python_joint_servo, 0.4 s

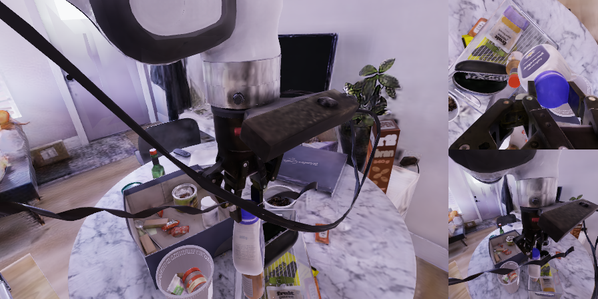R joints 6 -16 -40 -139 -10 128 -102, 377 -260 317, 0 1 -100, -96 27 1, 40. Camera 145 -429 568, 67 58 -46, 62 -78 -9
arm.servo_j([0.101, -0.271, -0.695, -2.434, -0.177, 2.230, -1.783])
arm.gripper.move(0.040)

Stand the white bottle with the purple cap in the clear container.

arm.servo_j([0.128, -0.213, -0.733, -2.448, -0.156, 2.301, -1.889])
arm.gripper.move(0.000)
